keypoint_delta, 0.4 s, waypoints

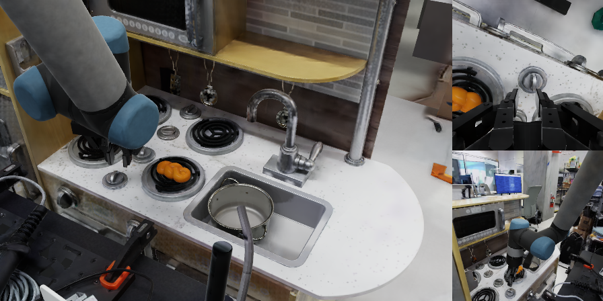R -215 632 753, -8 99 13, -99 -9 13, 24. Camera 701, 0 63 77, 100 0 0

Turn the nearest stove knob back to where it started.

R479508517520499464513506477
